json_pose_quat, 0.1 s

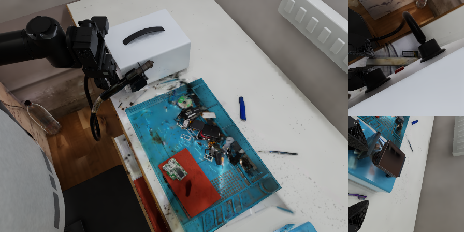R 372 -434 190, 73 35 -59, 40 -91 -4, 92. L 258 356 16, 7 11 -99, 87 -50 1, 17. Camera 219 -189 710, 23 43 -87, 89 -46 0
{"right": {"position": [0.372, -0.434, 0.190], "rotation": [0.111, -0.874, -0.175, -0.440], "gripper": 0.092}, "left": {"position": [0.258, 0.356, 0.016], "rotation": [0.029, -0.863, -0.501, -0.060], "gripper": 0.017}}

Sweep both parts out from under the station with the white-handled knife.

{"left": {"position": [0.252, 0.356, 0.014], "rotation": [0.030, -0.812, -0.581, -0.046], "gripper": 0.000}}
